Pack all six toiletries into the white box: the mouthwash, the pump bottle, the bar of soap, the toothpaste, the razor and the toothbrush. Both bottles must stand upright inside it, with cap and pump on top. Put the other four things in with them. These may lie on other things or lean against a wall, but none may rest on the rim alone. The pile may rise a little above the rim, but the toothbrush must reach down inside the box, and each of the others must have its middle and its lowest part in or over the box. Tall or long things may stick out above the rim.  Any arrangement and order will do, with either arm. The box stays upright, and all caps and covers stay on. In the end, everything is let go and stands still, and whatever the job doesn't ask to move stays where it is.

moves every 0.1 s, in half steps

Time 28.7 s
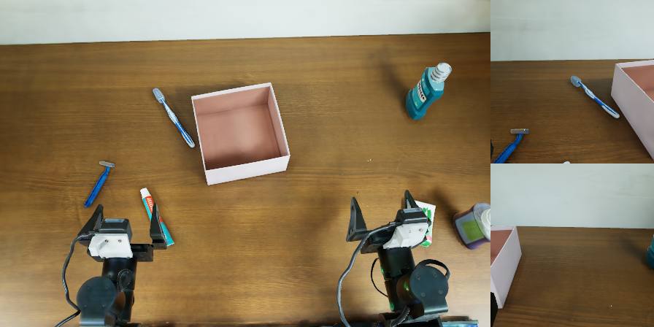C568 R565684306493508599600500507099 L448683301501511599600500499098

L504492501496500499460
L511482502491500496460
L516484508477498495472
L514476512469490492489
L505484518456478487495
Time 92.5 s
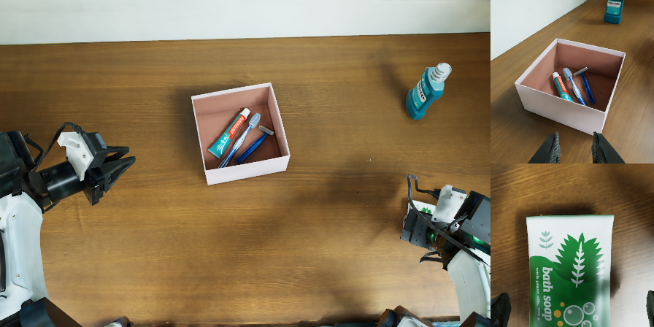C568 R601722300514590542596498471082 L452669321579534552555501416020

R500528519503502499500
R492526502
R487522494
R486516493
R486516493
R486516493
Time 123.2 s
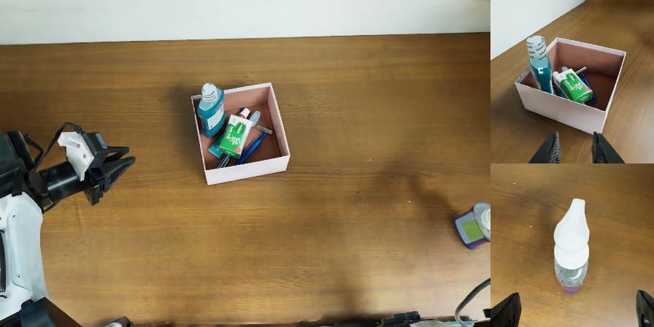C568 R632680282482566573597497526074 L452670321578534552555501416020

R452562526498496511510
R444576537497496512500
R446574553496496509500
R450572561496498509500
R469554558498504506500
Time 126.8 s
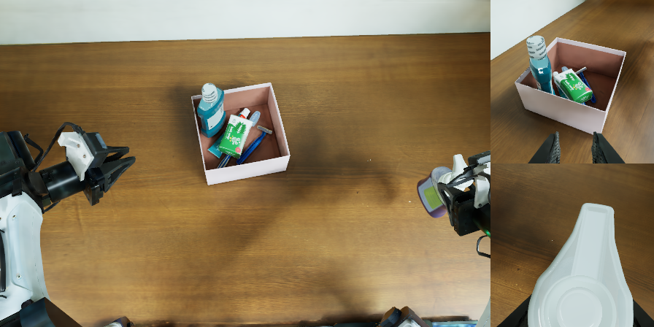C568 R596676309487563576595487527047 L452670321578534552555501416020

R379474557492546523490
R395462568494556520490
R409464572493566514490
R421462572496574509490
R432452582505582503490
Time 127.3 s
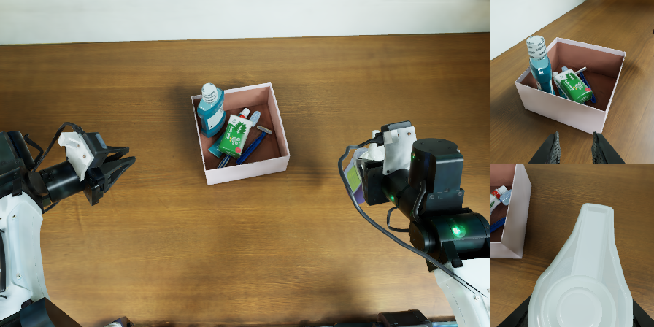C568 R557676320488571570599500516047 L452670321578534552555501416020

R433442587512584501490
R431434591517584499490
R426432590522580500490
R419434590526576500490
R411436592529572503490
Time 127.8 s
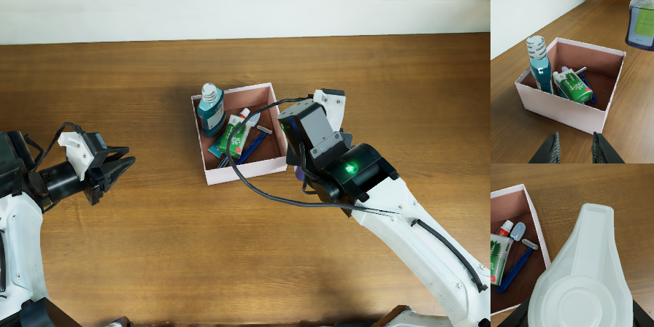C568 R532674333514574566598497483047 L452670321578534552555501416020

R407444590531568504490
R406452589533564505490
R425462573529556503490
R446472560529552500490
R474474543527540499490
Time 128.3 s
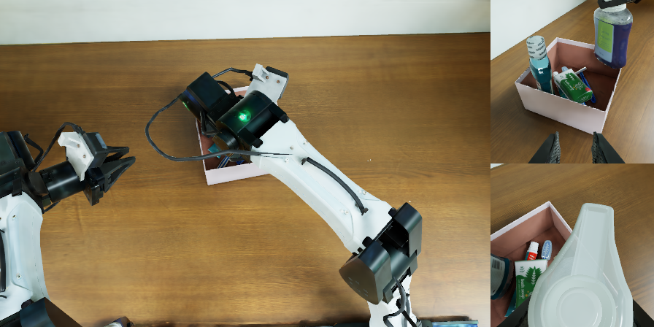C568 R511674343532574559590496456046 L452670321578534552555501416020

R487472537528530497490
R505468529525520495490
R510464528523514491490
R514466526521510490490
R515470524519508489490
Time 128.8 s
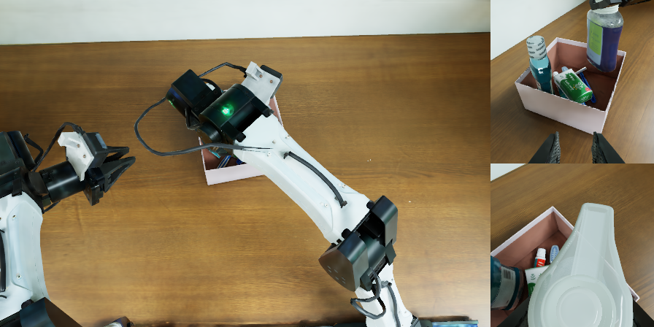C568 R509674345535573559586500449046 L452670321578534552555501416020

R513472523519506489490
R513472523518506488490
R513474520517506489490
R513480516514506490490
R512486510510504492490
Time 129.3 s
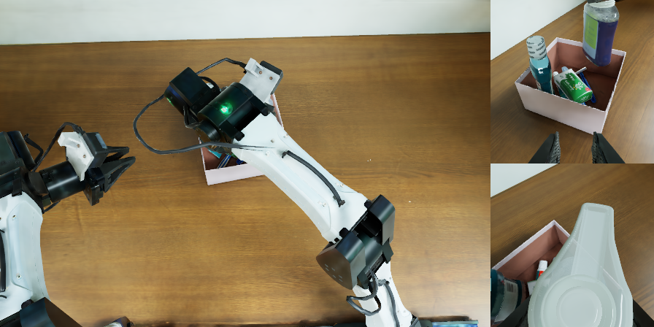C568 R509672347539568562585500447046 L452670321578534552555501416020

R510490507506502494490
R507494504
R503496502
hold
hold
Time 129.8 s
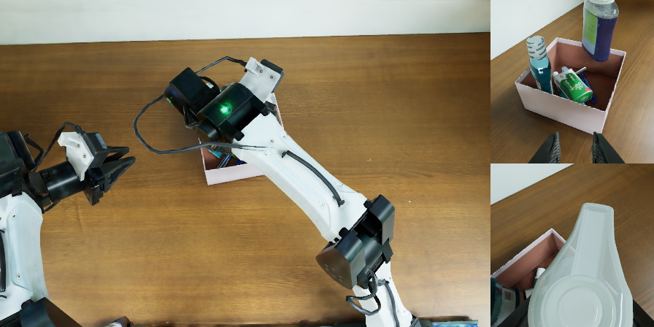C568 R510671348541566563584500446046 L452670321578534552555501416020

hold
R504524493496502495490
R510548485491502492490
R513556484493506493490
R512554482493508496490
R514542483499508502490
R519544479500508500490
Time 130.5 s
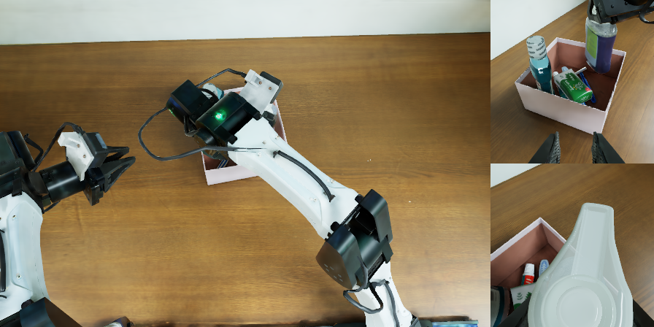C568 R512681347545566560582495444046 L452670321578534552555501416020

R526544472
R528528473
R525516476504502505490
R526512479504500505490
R522520481
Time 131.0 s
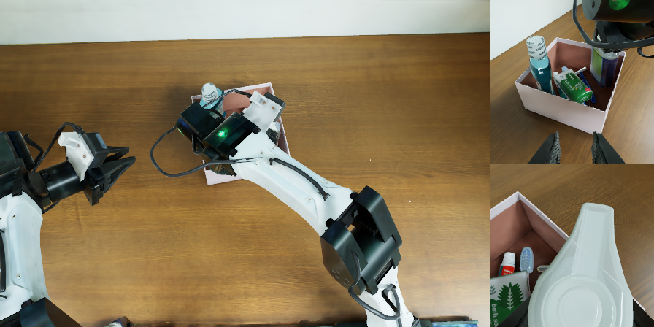C568 R514693344546566559582495442046 L452670321578534552555501416020

R519532482
R512528489
R506518494502500504490
R499508502504500505490
R500508500502500504490
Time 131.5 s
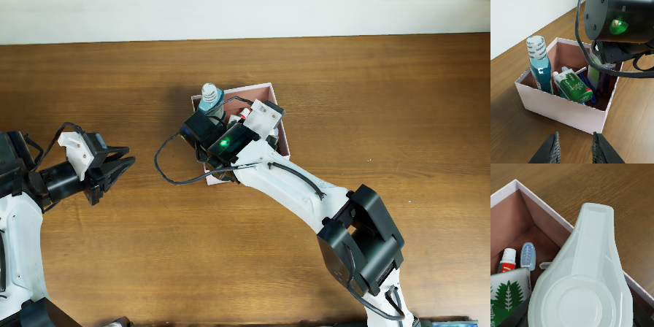C568 R514698345544566561582499442046 L452670321578534552555501416020

R505506496
R507508493
R508508491
R510508492
R508508491
R510508492
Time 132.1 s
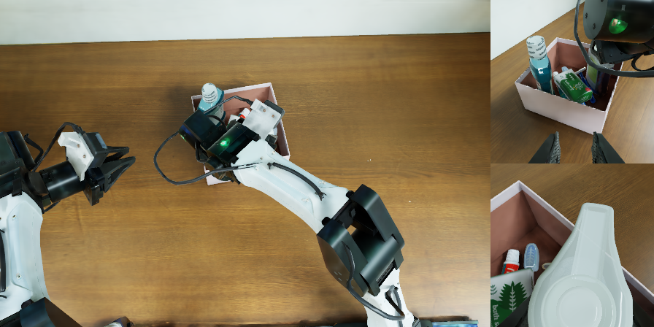C568 R513699345543566562582500442046 L452670321578534552555501416020

R508506491
R506502494
R506502494
R505502496
R505502496
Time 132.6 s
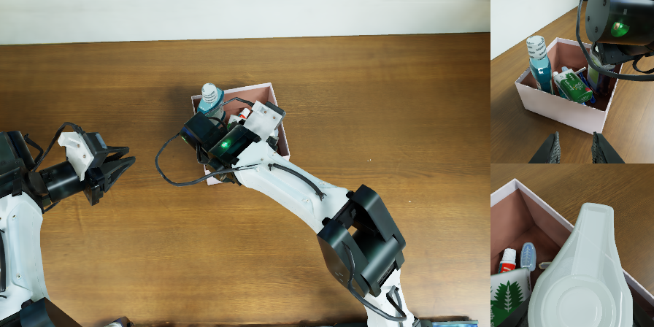C568 R514699345544566562582500442046 L452670321578534552555501416020

R502502497
R502502497
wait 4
R500500500499500502520
R500500500499500502520
R500500500499500502514
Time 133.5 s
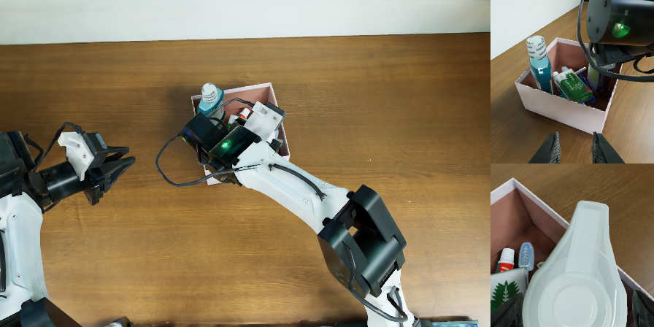C568 R514699344544566561582499442065 L452670321578534552555501416020

hold
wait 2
R483476501504498505500
R467452500508498510500
R457428486511498512500
R450412474513498513500
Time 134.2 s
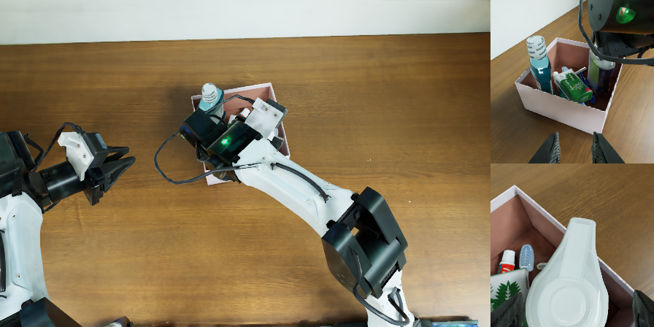C568 R514694343544566561582498442065 L452670321578534552555501416020

R461416439509498508500
R477426418506498506500
R503426411507502504500
R521426411507504504500
R525444430507506504500
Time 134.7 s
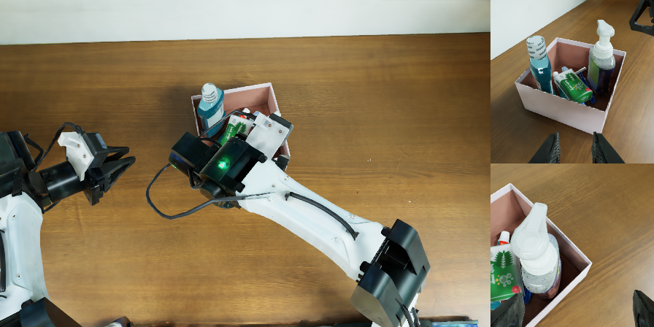C568 R515678325543567560583496444065 L452670321578534552555501416020

R516462451508506506500
R502486475508506503500
R493500488507504500500
R491504496
R489504498
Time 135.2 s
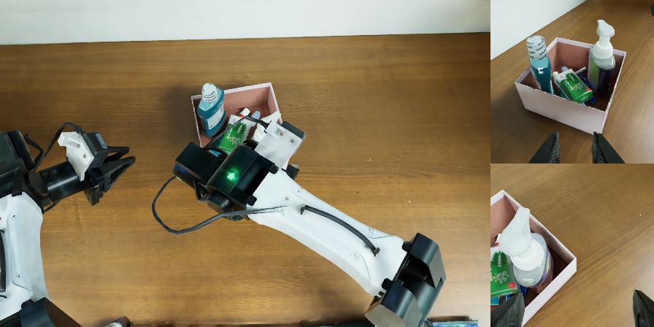C568 R518674320543567560581499442065 L452670321578534552555501416020

R489504498
R489504498
R493506500
R496506502
R499508502
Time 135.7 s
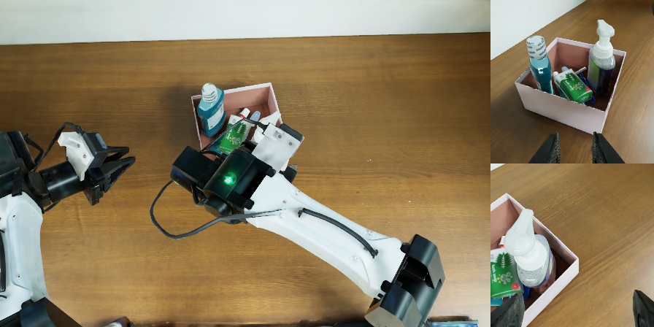C568 R517674320543566562581501442065 L452670321578534552555501416020

R497508501
R497510501
R497510501
R497508501
R497504501
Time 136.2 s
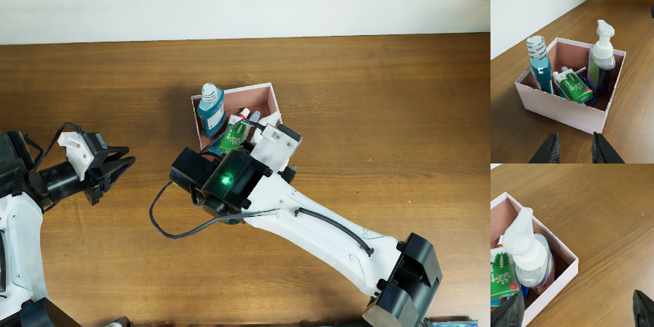C568 R517675320544565562581500442065 L452670321578534552555501416020

hold
hold
hold
hold
hold
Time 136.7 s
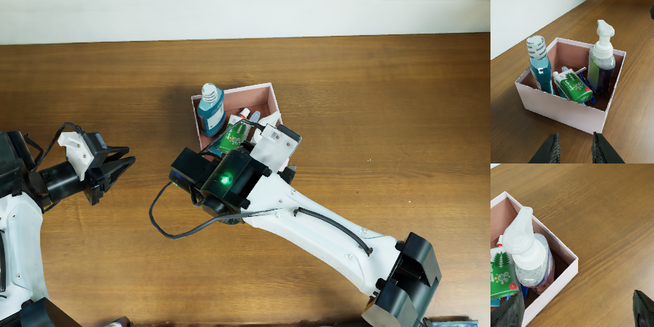C568 R517675320544565561581500442065 L452670321578534552555501416020

hold
hold
hold
hold
hold
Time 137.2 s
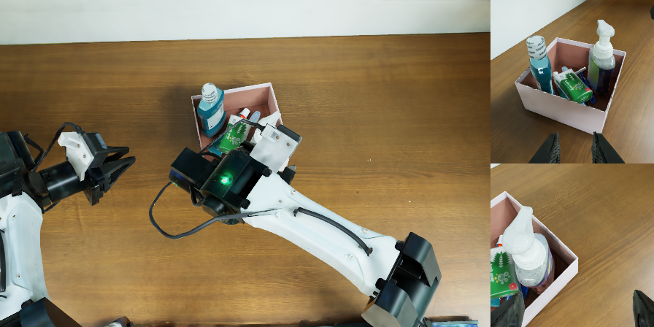C568 R517675320544565561581500442065 L452670321578534552555501416020

hold
hold
hold
hold
hold
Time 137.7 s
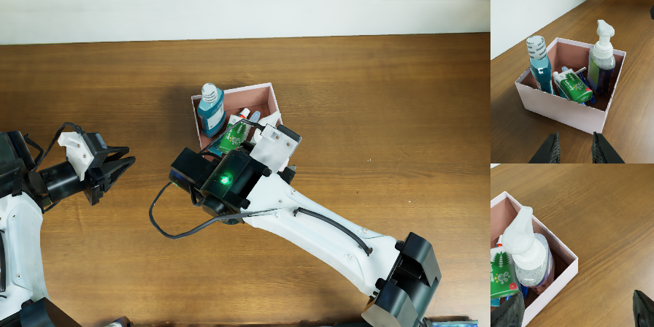C568 R517675320544565561581500442065 L452670321578534552555501416020

done
